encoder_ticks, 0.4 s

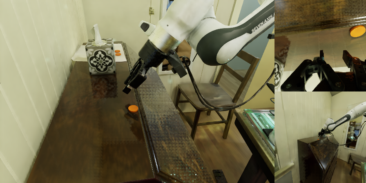R joints -27 8 35 -115 -16 157 18, 712 94 444, 57 3 -82, -4 100 1, 48. Camera 643 598 744, 6 -84 -54, -100 -7 0
1745,2134,2446,741,1863,3837,2254,48

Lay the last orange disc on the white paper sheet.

1809,2117,2443,718,1763,3821,2407,47
